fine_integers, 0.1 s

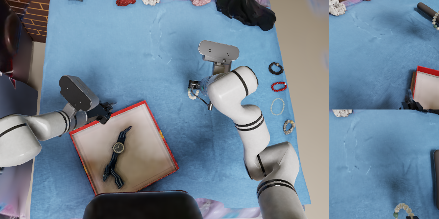R 416 -216 130, 35 -6 -94, -17 -99 0, 6. L 355 76 97, 40 -45 -80, -74 -67 1, 16. Camera 142 1 851, 26 -14 -96, -4 -99 13
41585,-21649,12976,30472,-2520,5562,622,35548,7573,9670,25208,-11052,8344,1605

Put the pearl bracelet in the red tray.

38998,-19209,13306,30597,-1876,5461,0,32673,8662,9413,26099,-10356,7868,0
